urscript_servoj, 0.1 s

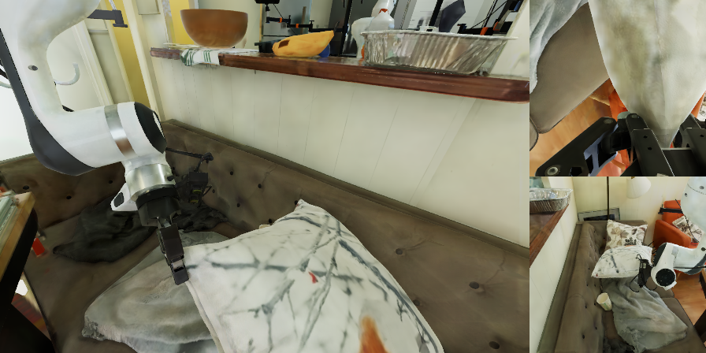R joints 23 36 -22 -140 -78 137 -102, 374 -178 280, -1 -83 -56, 8 -56 82, 22. Camera 378 -449 660, 45 70 -55, 85 -52 3
servoj([0.4091, 0.6281, -0.3909, -2.4515, -1.3644, 2.3943, -1.7794])
rq_move(191)

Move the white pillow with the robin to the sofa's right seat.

servoj([0.3961, 0.6737, -0.3965, -2.4085, -1.4191, 2.4461, -1.7204])
rq_move(255)
